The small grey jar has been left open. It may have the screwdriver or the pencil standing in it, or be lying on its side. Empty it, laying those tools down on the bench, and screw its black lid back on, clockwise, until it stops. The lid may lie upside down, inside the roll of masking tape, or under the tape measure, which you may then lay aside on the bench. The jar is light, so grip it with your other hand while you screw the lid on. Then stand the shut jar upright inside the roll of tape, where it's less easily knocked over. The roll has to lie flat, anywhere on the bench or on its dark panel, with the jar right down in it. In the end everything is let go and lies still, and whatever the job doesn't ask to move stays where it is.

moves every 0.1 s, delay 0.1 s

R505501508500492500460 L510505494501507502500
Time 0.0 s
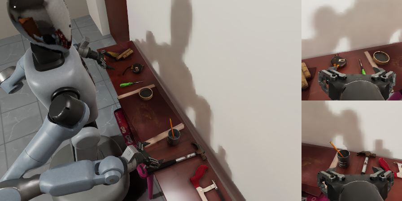C553 R510761368563557553564500423103e377712307 L447761517577562515518502402104e321725448

R509502515500485500460 L519510487502515505500
R514503516500482499460 L523512485503518506500e495496564
R513504516500482500468e552496465 L523512486503517506500e499494566
R513504516500482500480e554493468 L522513486503517506500
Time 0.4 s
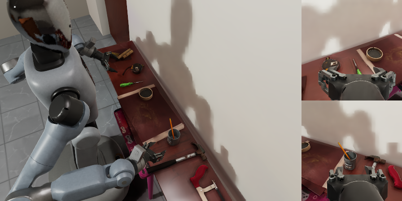C553 R514761374551556565579500439058e391713298 L454765512575567502498506400104e320725466

R513505516500482500490 L523513486502517506500
R514505515500483500500 L523513486502517506500
R514504515500483500500 L523512486503518506500
R513504516500482500500 L522512486503518506500e528488563
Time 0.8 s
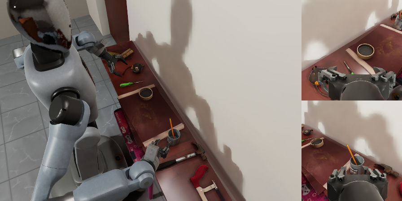C553 R518763382532556577592500462044e413710288 L463770505567573487472508404104e326724491

R514504515500482500500 L523513487503517506500e532485561
R515504515500482500500 L522513488503517506500
R515504515500483500500 L523512488503517506500
R515504515500483499500 L524512488503517505500
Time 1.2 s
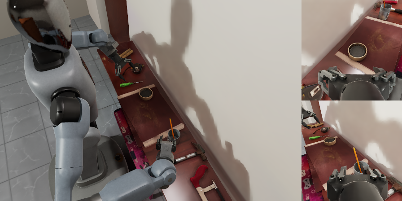C553 R522764389509556583599500489044e437707285 L472775498555579474448508415104e340719515

R515503515500482499500 L523512488503517505500
R516502514500483500500 L522511490503516506500e551497529
R517502513500486499500 L521509492502514505500e547500521
R514501511500490499500 L516507495502510503500
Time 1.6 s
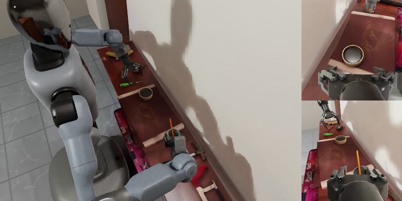C553 R526765396488556582599500515044e458709290 L480780493541584465428506431104e359718528

R510500509500492500500e524505514 L513506495502508503500
R508500507500493500500e522500511 L511504494501508503500
R507500505500494500500 L510503496500506502500
R506501505500495499500 L508504498501504501500
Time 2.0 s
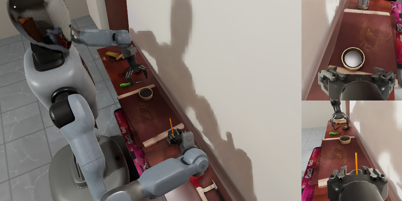C553 R529766399478556580596500527044e467712297 L485782490533587462420504440104e372720531

R505501505500496499500 L506503497501504501500
R503500503e511492502 L504501497500504501500e511495505
R503500503501498500500e512488500 L504502498500503501500e510493506
R503501501500496500500 L505503500501503501500
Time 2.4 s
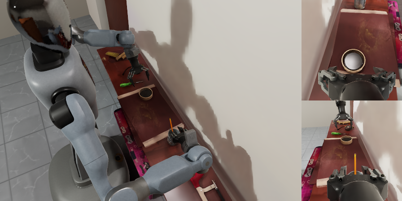C553 R531766401474556579595499532044e472712300 L487783489529587461417503445104e377720532

R504501503500496500500 L505502498501503501500
R504500503 L504502498
R502500501e506492500 L502501499
Re505491498 Le502495503
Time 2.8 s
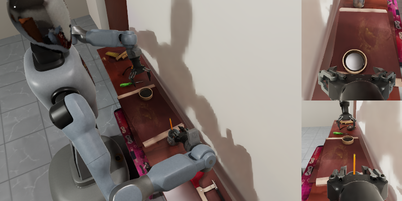C553 R532766402471555578594499535044e475712301 L489784488527588461415503447104e380719533

Le502495504
hold
hold
hold
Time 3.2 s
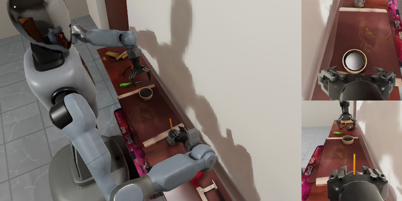C553 R532766402471556578593499535044e476710301 L489784489527588461415503447104e381718533

hold
R497509512499500500500 L507505488
R494517524497500500500 L513511476
R489519528 L510518477
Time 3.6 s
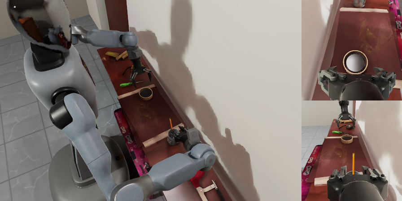C553 R532769404472557577594500535044e476711302 L491785486527588462415503447104e382720532

R490515525498500501500 L505523488
R493513517e505500504 L502523497
R494509514e505497502 L499521498
R497505507 L499514501
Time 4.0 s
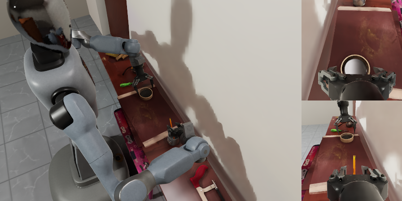C553 R528775413471558576594502535044e478714305 L493793481528588461415504448104e385724529

R498502505 L498509500
R499500503 L499504499
L499502499
R499500500500500499460 L499501499500501500460
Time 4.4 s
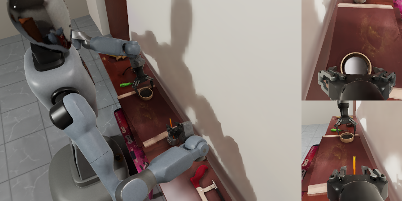C553 R528776415471558576594502535044e479714306 L493796481527588461415503447104e385725529

R499500500500500500460 L499501499500501500460
R499501500500500500469 L499501499500500501460
R500501500500500500489 L499501499500500501460
R500500500500500500495 L499501499500500500460
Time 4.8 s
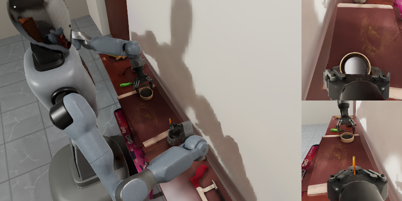C553 R528776415471558576594501535006e479714306 L493796481527588461415503448087e385725529

R500500500500500500495 L499501500500500500460
R500500500500500500495
L499485500
L499470500
L503465501
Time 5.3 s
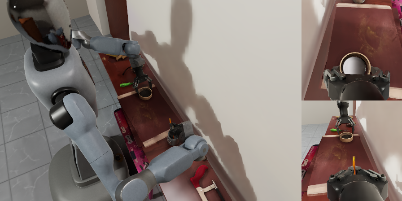C553 R528776415471558576594501535006e479713306 L492793481526588461415502448087e385724529

R498488505e503491496 L504471501
R496475509e505487495 L502477500
R497465511 L503485500e503489507
R498466510 L503493501e502490507
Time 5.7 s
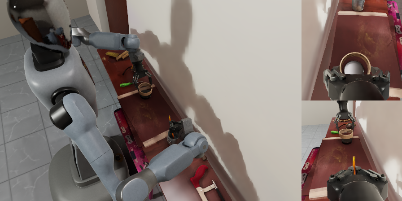C553 R527771417471559576594502534006e480711305 L492784481526588461415502448087e386721532

R498473507 L502498502
R499477505 L503498501
R499480503 L503498501
R500481503 L503498501
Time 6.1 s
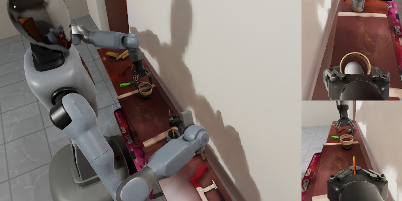C553 R526761419471559576594502535006e481708304 L492783481526588461415503448087e386719533

R499485502 L502498501
R499488502 L501498500e501494504
R500491502 Le501493505
R500492502e503490497
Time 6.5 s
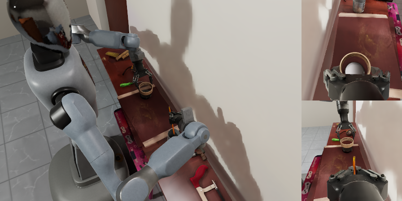C553 R526756420471559576594501535006e481706303 L493782481527588461415503448087e386718534

R500492501e503489497
R500492500
R499492502
R499493502
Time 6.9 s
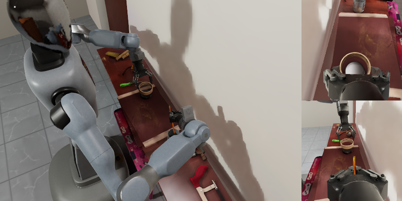C553 R526753420471559576594501535006e482704302 L493782481527588461415503448087e386718534

R500495501
R501497500
R500498500
R500498501
R500498501
hold
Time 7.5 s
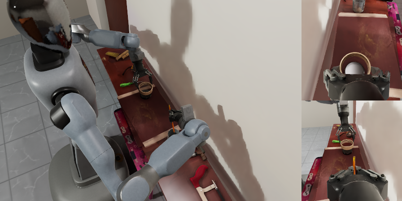C553 R526752421471558576594501535006e482703302 L493782481527588461415503448087e386717534

hold
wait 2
R499502494498496497495 L509503488
R496504488496493495495 L517505476
R496505485495492494495 L520505468
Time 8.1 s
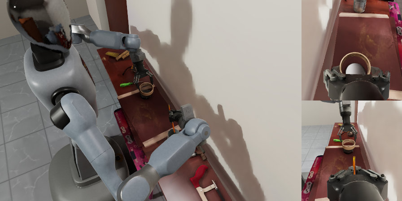C553 R525752419470561574592499538006e483703302 L495783478527588462415503447087e389719533

R496504490497494495495 L514504480
R496504491497493495495 L515504480
R495507488496491494495e505488499 L518506476
R496507487496491493495e505486498 L520506469
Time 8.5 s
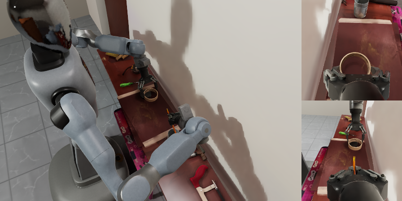C553 R524754414468567567588495548006e483701302 L502785468527588461415503448087e398722531

R498506491497494496495 L513505483e534452524
R496510490495491494495 L512511490503500501490e531465514
R495517485493487491495 L515518487
R493518485493485490495 L509522483
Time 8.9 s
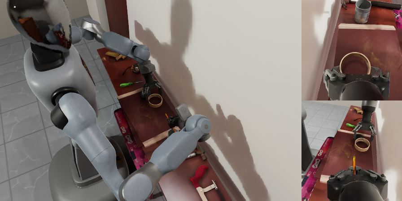C553 R523758409466574558580490559006e485697302 L508788459527588461415503448087e409712535

R493519485493485490495e505489500 L503522494
R493519485493485490495e505487500 L500517502e503498500
R495519483493486489495 L499511499e504495502
R494519485493485490495 L501504501
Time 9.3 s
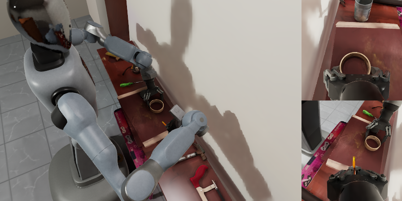C553 R521766403468585543564486576006e487694302 L510795456527588461414503448087e413714532

R493520485493485490495 L501501501
R493520486493485490495e503492500 L501500500500500500517
R492520486493485490495e503491499 L501500500500500500517
R494520487493485490495 L501500500500500500514e504490504
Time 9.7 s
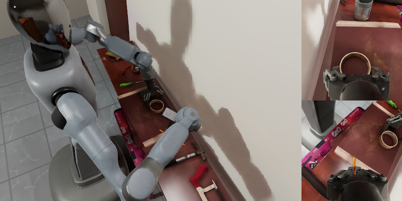C553 R519774397474593527544486589006e488693303 L510796456527588461414503448093e414713533

R494521489493485490495 L500500500500500500505e505488505
R494522490493485490495 L500500502
R492524490493485490495
R492522491494486492495e504497503 L498486498
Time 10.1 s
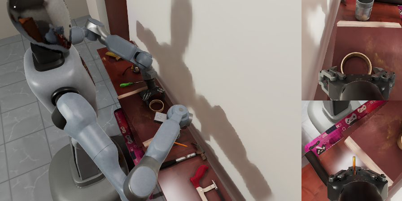C553 R519782392486598513523491597006e488693303 L510796456527588461415503448103e415710534

R491519493494488494495e505496503 L499470499
R497514494495490494495 L503466500e504476510
R496519496496492495495 L502473499e506474510
R496525494496492495495 L500481501
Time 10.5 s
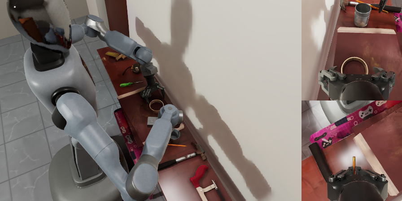C553 R518789389495600504507497600006e489693304 L510786456527588460415502448103e415706536

R494527496498495498495 L500489502
R495524498 L500496502
R499517497 Le504485504
R499511497 Le506482504
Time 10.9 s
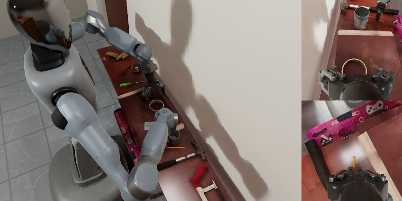C553 R517798388498600502501498600006e490695305 L510782455526588460414503448103e416701537

R499506499 L501500502
R499504498e503497502
R499502498499499500522e503496502
R501500498499500499522
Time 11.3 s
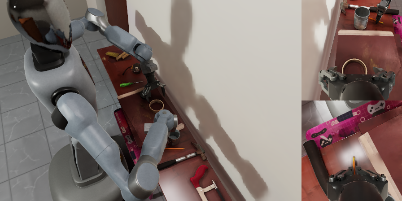C553 R516800388498600501500499600008e490696306 L510782456527588461414503448103e418697538

R501501499499500499517
R500501499499500500505
hold
hold
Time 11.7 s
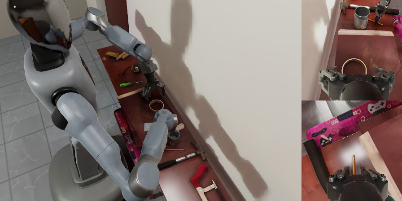C553 R517800388499600501500499600026e490695306 L510782456527588461415503448103e418697538

hold
R500489500
R500480500
R502477502
R501482502 Le505486502
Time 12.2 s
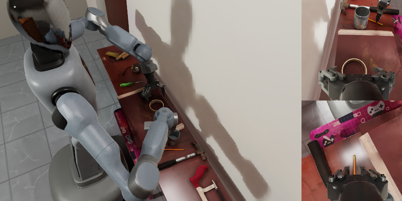C553 R516796387498600500501500600026e490694305 L510782456527588461415503448103e418696538

R500486501 Le506482503
R500489501 L501500502
R500490501
R500491501e503489499 L498501499
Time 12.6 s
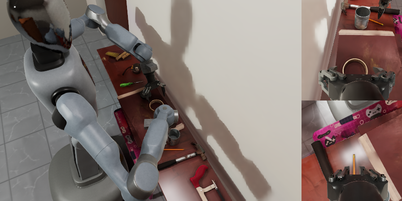C553 R516791387498600500501500600026e490692305 L510782456527588461414504448103e419692539

R500493501e503488499 Le507482502
R501493501 Le508478502
R500493501 L502499502
R500493500
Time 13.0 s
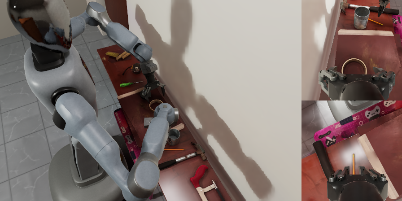C553 R517788388498600500501500600026e491689304 L510782456527588461414503448103e421689539

R500495501
R500497501 Le506485501
Re501494500 Le506486500
Re501495500 L501499502
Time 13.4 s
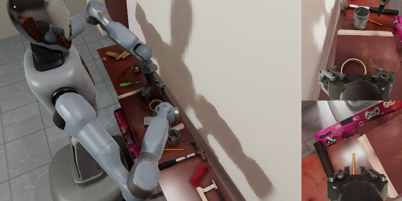C553 R516787387498600500501500600026e491688304 L510782456527588461414503448103e422687539

hold
hold
hold
hold
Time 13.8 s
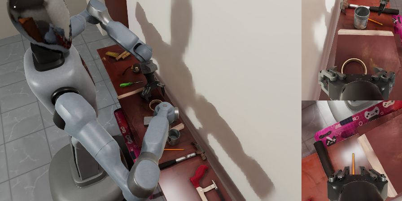C553 R517786388499600500501500600026e491687304 L510782456527588461414503448103e422686539

hold
hold
hold
hold
R502497501505505504540 L493501511505504502489
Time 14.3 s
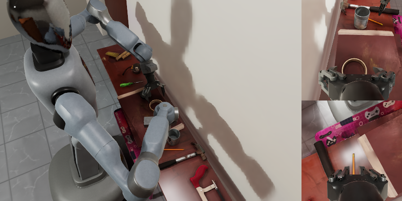C553 R517786388498600500501500600026e491687304 L510782456527588461415503448103e423685539

R504493500509511508540 L486502523511507504489
R510492496508514509540 L484501528513508504491
R509493497508514509540 L483502526513509505500
R508492498509514509536 L483502526513509505500e514468495
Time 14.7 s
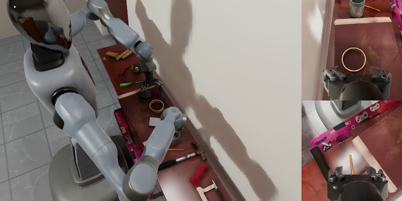C553 R517784388488598513516489598074e488685300 L504783465519594472410506458092e424678539

R508493496509514510523 L484501527513509505500e515466494
R508494497509513510509 L483501529514509505500
R509494496509514509500 L483502528514509505500
R509496496509514509500 L484502524512509504500
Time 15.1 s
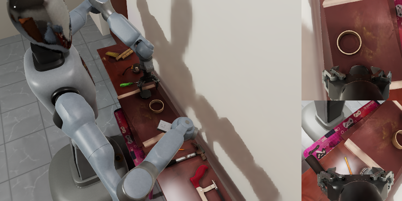C553 R519780388478593530537480591103e484683297 L497784476509599489404506471092e430667537

R510499495508514509500 L486501523511508504500e512475490
R511501496508514510500 L488501517508505503500e512476490
R512502496509514510500 L493499511506503502500
R513503495509514510500 L496500506503501501500
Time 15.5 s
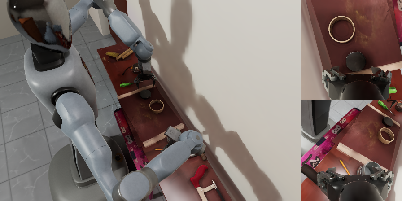C553 R522779388472584547557475578103e481682294 L492785484504600502402505481092e434659534

R512503494508514510500
R511504494508513509500 Le506487493
R511504494509513509500 Le508483491
R510505494508514510500 L501499502
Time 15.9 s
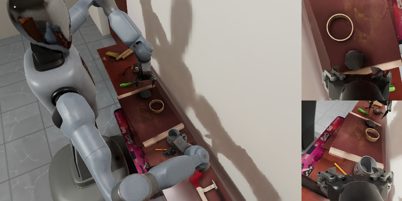C553 R526779388472572564574474562103e480683294 L491785485504600504402504482092e435656532

R510506494508514510500
R507508495509513510500
R506511495509513510500 Le510481488
R505512496508514510500e495515500 Le512478486
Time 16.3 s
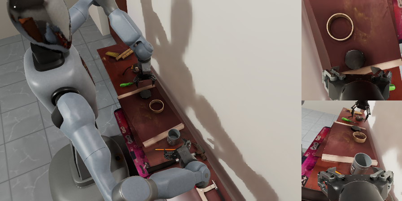C553 R529780387476558578588479542103e480686294 L491785485503600504402504482092e436654531

R505512496508514510500e494517500 L503498503
R505512497508513510500
R504511496507511509500
R503508497505508506500 Le510481485
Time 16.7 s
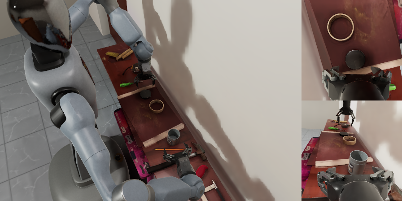C553 R531783387485545588597489522103e478691294 L491785485504600504402504482092e438650528

R501508497504506505500 Le512478483
R503507499505507505500 L502499504
R502508497505508506500
R501508497504506505500e493513500 Le508486487
